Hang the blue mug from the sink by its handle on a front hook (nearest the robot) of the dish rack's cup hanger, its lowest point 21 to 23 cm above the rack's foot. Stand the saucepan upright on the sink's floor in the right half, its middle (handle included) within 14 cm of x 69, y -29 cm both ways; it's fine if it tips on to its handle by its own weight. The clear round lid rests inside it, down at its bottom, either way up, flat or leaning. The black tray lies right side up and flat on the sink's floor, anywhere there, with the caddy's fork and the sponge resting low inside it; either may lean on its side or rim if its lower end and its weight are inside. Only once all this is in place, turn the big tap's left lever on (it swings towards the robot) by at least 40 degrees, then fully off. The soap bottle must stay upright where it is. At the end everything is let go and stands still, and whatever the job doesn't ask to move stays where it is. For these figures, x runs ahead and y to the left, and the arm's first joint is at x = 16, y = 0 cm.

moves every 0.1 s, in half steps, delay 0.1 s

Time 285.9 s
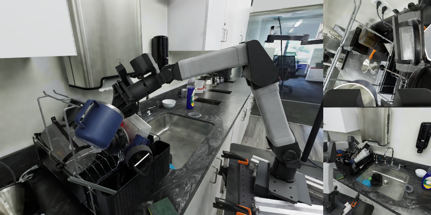C520 R460552349414536463506578563023

R500492496498498502516
R500490494
R500490494
R500490496
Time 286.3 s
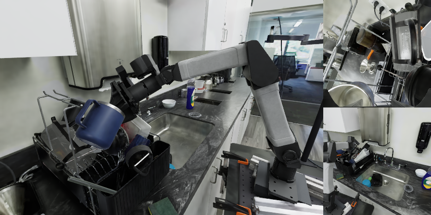C520 R460553349414537464507577563050

R500490496
R500490496
R500492496
R500492498
R500494500
R500494500
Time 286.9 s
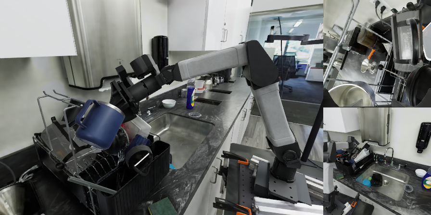C520 R460553349414536463506578563050

R500494500
R498494500
R498494500
R498494500
R498494500
R498494500
R498494500
R498494500
R507490514
R515484527
R530476540
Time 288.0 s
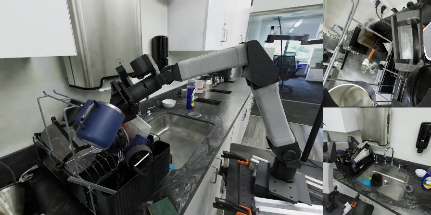C520 R460553349415537463506578562050

R541466558
R566460567506504498500
R585458564510506495500
R607466561515512489500
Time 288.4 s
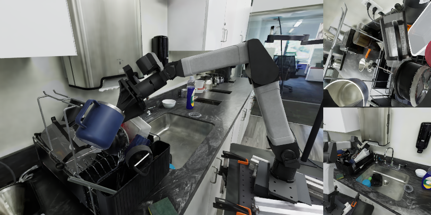C520 R467551358416541465513579560050

R623484560517516481500
R625512564521520473500
R618530574527522471500
R602552581531520470500
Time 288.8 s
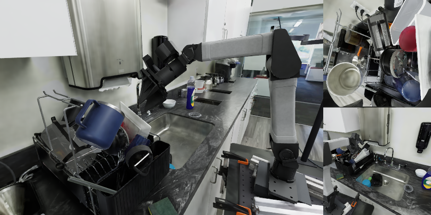C520 R486546367418552475528574562050

R591566585535516472500
R573586588539510472500
R565600589543508472500
R551614591547502472500
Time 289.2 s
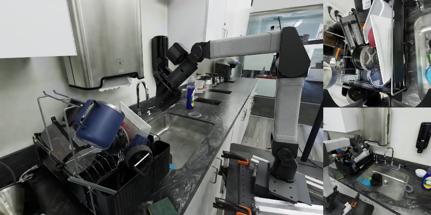C520 R498554379425565490543560568050

R541626594549500471500
R531636597548498469500
R531654595544498464500
R530666583538496462500
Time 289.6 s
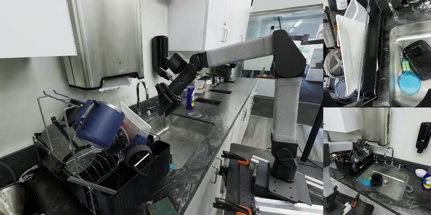C520 R501568393430571507548539579050

R528664573534494462500
R519662557526492465500
R512662545518492465500
R505664528508490466500
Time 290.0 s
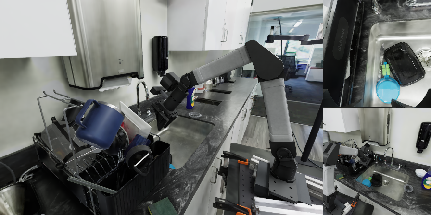C520 R499590405438577518550520584050

R497664514502490468500
R480650509501488474500
R464632506501486480500
R460608500499486484500
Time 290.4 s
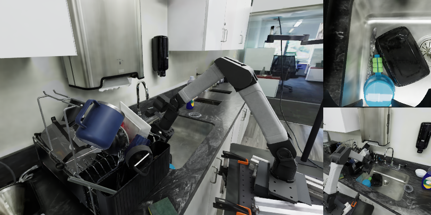C520 R498616408451586515550514586050

R466594498499486486500
R480568497499490490500
R492552496499490490500
R500532494502492492500
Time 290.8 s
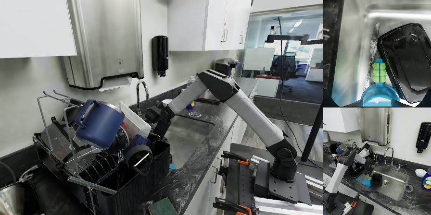C520 R492629409454588511547513587050

R502522494502492494500
R504518492502494494500
R506518492502494494500
R506520492502494494500
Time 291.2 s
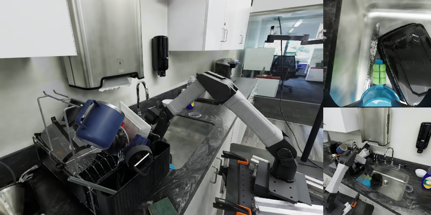C520 R492630409455588511547513587050

R508520492502494494500
R508518492502494494500
R506512496
R504506500
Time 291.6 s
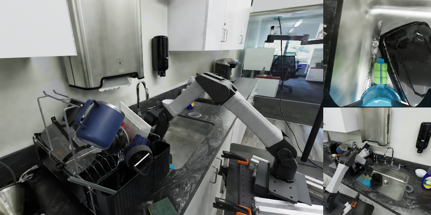C520 R492631408456589510545512589050

R504502502
hold
hold
hold
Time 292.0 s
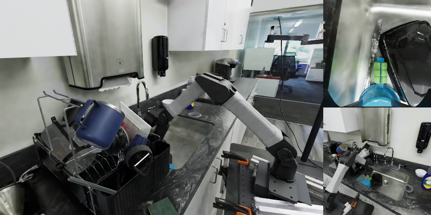C520 R492632408457589510544511589050

R488510507498502496500
R479520511496502492500
R469534516496502492494
R469540516496502492494
R476542509
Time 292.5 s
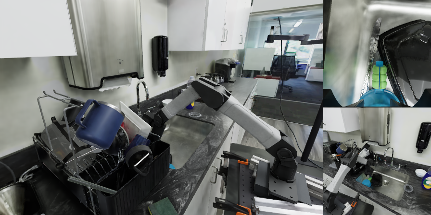C520 R490636410462592508545511589044

R484540505
R492536500
R490536501
R488536503
